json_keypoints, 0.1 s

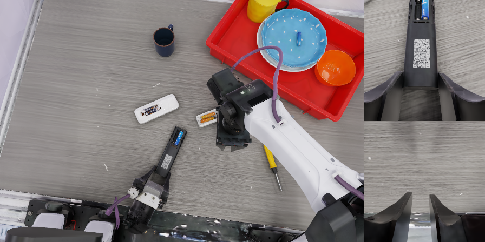R 247 -114 74, -6 -4 -100, 6 -100 4, 20. L 151 59 17, 94 -28 -21, -29 -96 0, 40. Camera 145 1 756, 22 2 -98, 13 -99 0
{"right": {"points": [253.6, -108.5, 194.1, 245.7, -93.8, 73.6, 248.1, -133.6, 75.2]}, "left": {"points": [39.1, 92.7, 42.2, 142.9, 30.3, 17.5, 160.1, 87.4, 17.2]}}

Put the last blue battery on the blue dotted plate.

{"right": {"points": [258.0, -64.3, 196.6, 256.5, -47.5, 76.2, 252.7, -86.6, 77.2]}, "left": {"points": [39.1, 92.9, 42.3, 144.8, 36.8, 17.5, 158.1, 80.7, 17.3]}}
